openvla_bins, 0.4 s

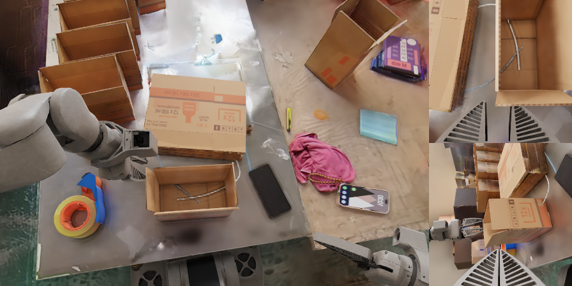R 242 218 666, -90 -32 30, 13 46 88, 0. L -179 66 724, 15 31 94, 8 94 -33, 31. Camera 903, 9 -37 -92

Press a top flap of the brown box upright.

128 128 128 128 128 128 0 104 111 79 128 128 128 67
